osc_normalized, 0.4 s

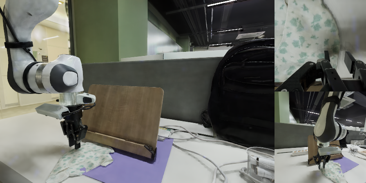R 431 131 26, 0 1 -100, 5 100 1, 34. Camera 77 -330 310, 88 45 -13, 45 -89 0

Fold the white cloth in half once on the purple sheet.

[-0.001, -0.001, -0.030, 0.000, 0.000, 0.000, 0.23]
